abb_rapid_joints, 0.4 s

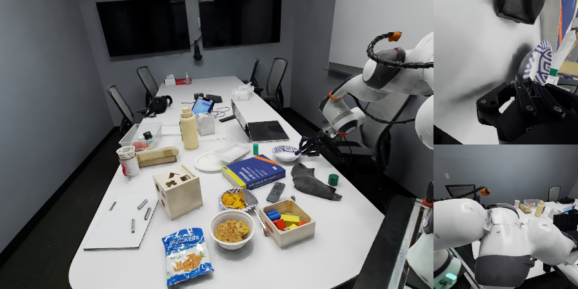R joints -60 71 12 -70 54 131 -39, 570 -479 29, 66 37 -65, 56 34 76, 14. Camera 91 546 618, 66 -62 -42, -71 -70 -9
MoveAbsJ [-59.9,71.5,12.0,-69.7,54.3,130.9,-38.6], vmax, fine, tool0;
g_MoveTo 14.5;

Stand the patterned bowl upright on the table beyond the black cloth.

MoveAbsJ [-58.5,72.0,10.7,-68.4,53.0,131.1,-36.0], vmax, fine, tool0;
g_MoveTo 14.1;
